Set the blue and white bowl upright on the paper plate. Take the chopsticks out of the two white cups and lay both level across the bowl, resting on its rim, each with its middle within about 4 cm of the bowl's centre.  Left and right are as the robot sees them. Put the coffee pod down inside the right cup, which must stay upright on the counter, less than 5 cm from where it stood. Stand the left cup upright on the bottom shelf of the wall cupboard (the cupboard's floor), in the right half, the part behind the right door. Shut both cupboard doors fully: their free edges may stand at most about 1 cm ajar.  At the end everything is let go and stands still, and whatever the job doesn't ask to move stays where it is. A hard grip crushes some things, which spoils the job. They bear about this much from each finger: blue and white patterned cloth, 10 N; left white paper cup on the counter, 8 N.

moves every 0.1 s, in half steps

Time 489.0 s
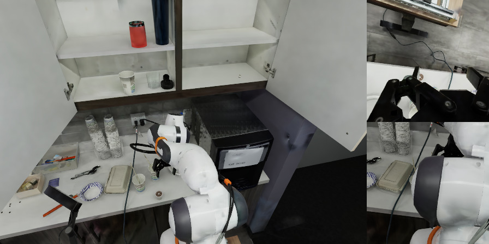C537 R479723418484595472411474462087e520637324

R474502517509504497500
R449506533518508496500
R434508542521510496500
R420510544524512496500
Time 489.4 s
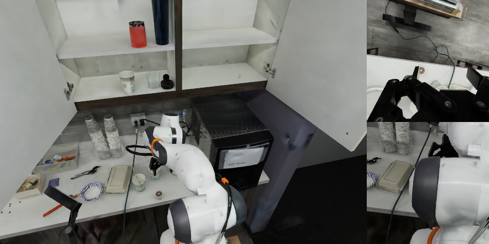C537 R474723423486597480410479462087e519637324

R413510545525512498500
R419508543524512499500
R416508543525512498500
R414508547525514498500
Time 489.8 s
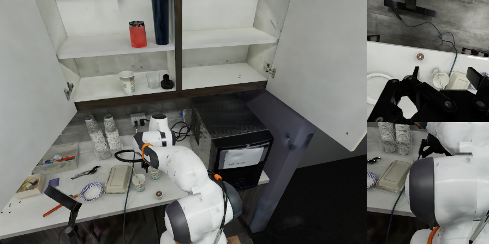C537 R462724430488599494408486464087e516637325

R420508544523514497500
R420510547524514496500
R424508548526512495500
R431506550526512495500
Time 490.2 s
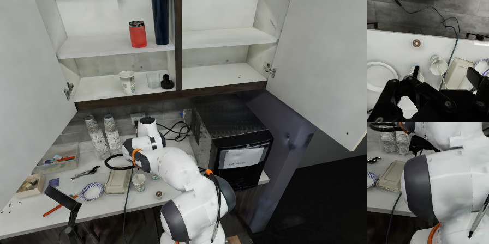C537 R451726436489599507405492469087e513636328

R450502537518508496500
R458500535516508496500
R466496533514506497500
R466494533514506497500
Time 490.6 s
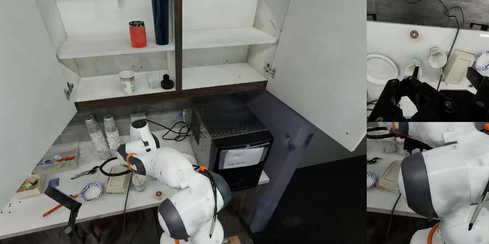C537 R444728440491599514404495471087e511636330

R466494531513506496500
R471496528510506496500
R476496527510506496500
R478494527509506497500
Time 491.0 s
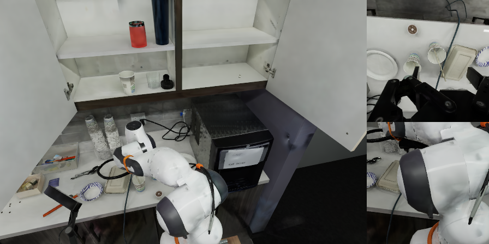C537 R440728442492598519404498473087e510635332

R481494527509504497500
R481494527509504497500
R485494525509504497500
R490494521507504499500
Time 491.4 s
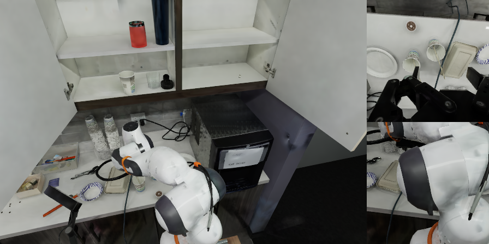C537 R438728443493598521404499473087e509635333

R494494520507504499500
R498492518504504499500
R500492517
R500492517
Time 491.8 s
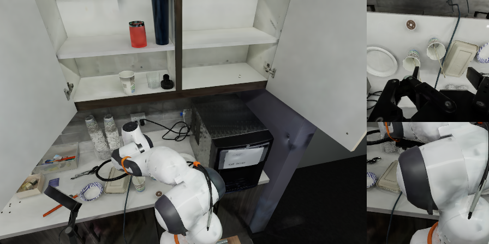C537 R438728444493597522403499474087e508635334

R498494513
R497496508
R499498504
hold
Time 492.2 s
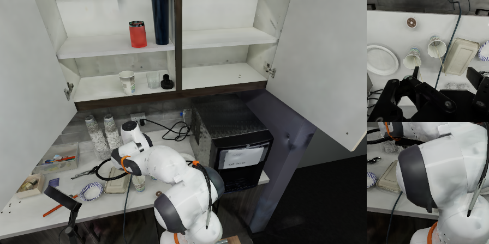C537 R437727445494597523403500475087e508635335

hold
hold
hold
R479516495507488490460
R458532494514478480460
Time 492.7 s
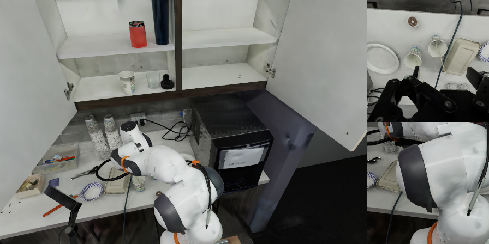C537 R437728446496597525404503473079e507635335

R437550489519470476460
R427560485520466475460
R427564485519462476475
R431564489517462475485
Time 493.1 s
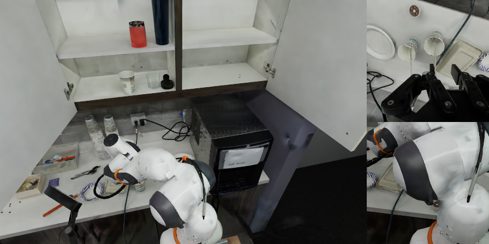C537 R427734444503594535411518459037e503635339

R434564489516460476495
R432562493516458476500
R428562495514458478500
R427564496513456479500
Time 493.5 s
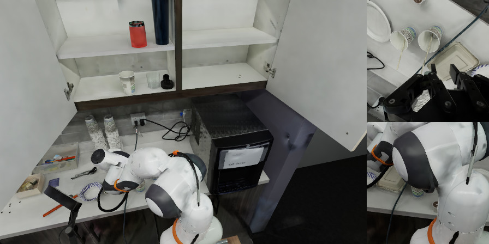C537 R417743442507589546425535444031e498636347

R425566495512456480500
R424568496510456482500
R443552496504470487500
R442554495504470487500
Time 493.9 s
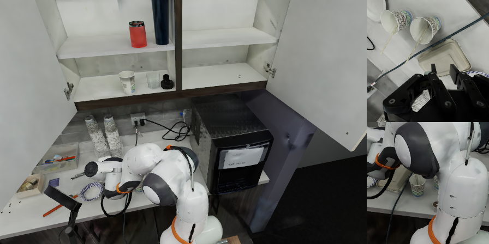C537 R407753441505585553442546432031e493638358

R438554493506466486500
R448544492506472489500
R444554488504470487500
R441558491506466486500
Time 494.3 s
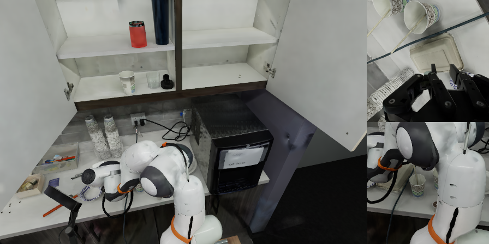C537 R398760441500582557459552425031e489642367

R449552494507470487500
R444560494507470487500
R441564494509468486500
R445558495507472487500
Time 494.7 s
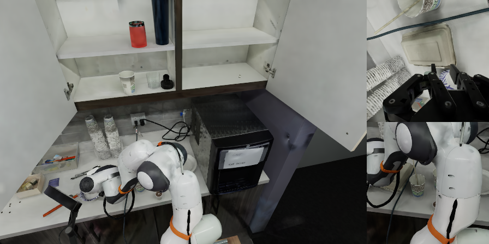C537 R389768440494580560474557422031e484647375

R442562489509470486500
R439564489510468485500
R445558489510470485500
R441558482513470485500
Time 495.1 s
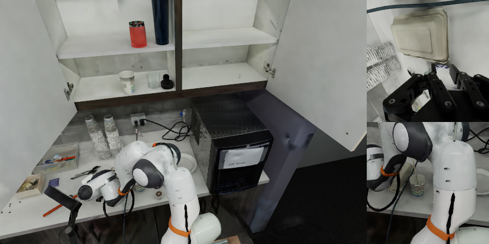C537 R380777438488578561490560421031e478653381

R438558476513468485500
R442550475514470486500
R440550472516468485500
R438550471516466485500
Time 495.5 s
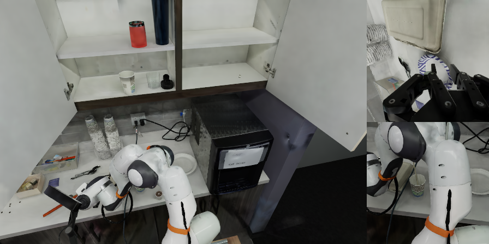C537 R371785434481575563504565424031e471659385

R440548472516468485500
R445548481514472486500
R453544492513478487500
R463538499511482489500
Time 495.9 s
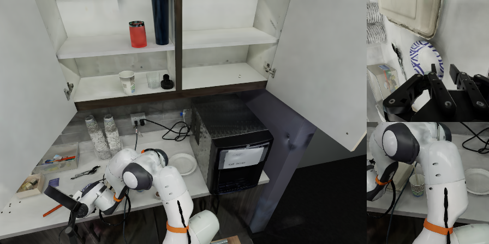C537 R363792430476573564516568428031e465665386

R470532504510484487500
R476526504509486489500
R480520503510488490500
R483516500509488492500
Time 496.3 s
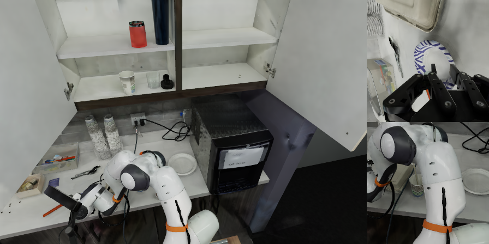C537 R359795431474572564520569430031e462669388

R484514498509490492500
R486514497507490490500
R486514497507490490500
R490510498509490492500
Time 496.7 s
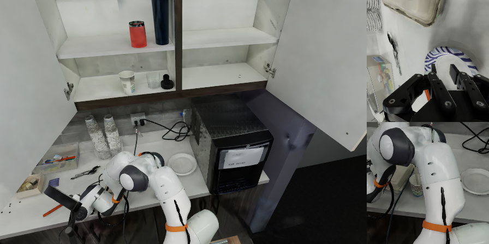C537 R357797431472572564523570432031e461672389

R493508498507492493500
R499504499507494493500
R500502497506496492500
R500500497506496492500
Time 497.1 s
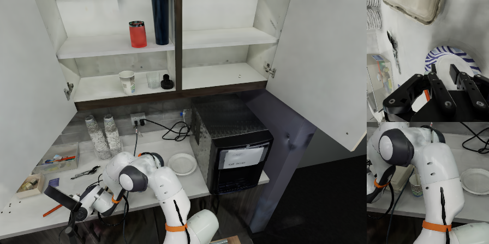C537 R356798431472571564524570433031e460673389

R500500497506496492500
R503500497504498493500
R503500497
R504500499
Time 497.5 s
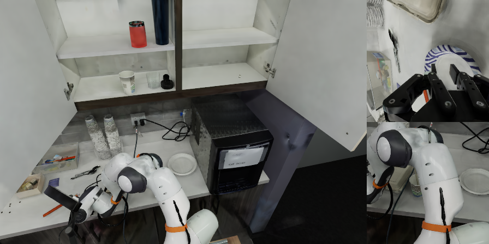C537 R356798431472570566527571435031e459673388

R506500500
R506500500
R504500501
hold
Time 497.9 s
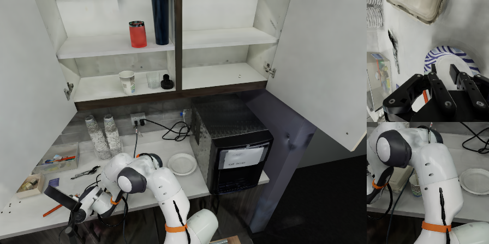C537 R356798431473571566527571435031e459673387

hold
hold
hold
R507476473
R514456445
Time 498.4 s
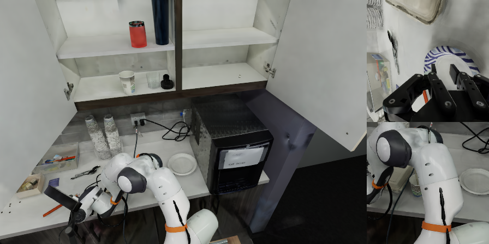C537 R356798430474571565527570434031e459672387

R518456421501492501500
R525462411503488500500
R532474418503488500500
R535490435501488501500
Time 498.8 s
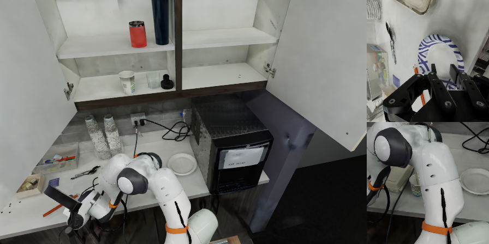C537 R357795418471572563532570436031e460668383

R529500452503488503500
R523506464503488506500
R516508468501488507500
R512506472501490507500
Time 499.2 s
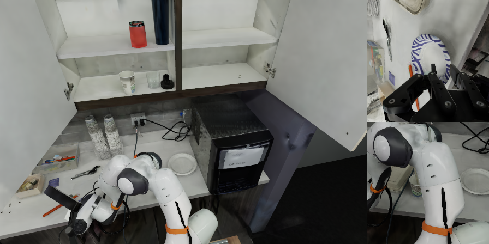C537 R360796414469571563535570438031e460666382

R509504472498490507500
R506504472498490507500
R503504472498490507500
R505504473498490507500
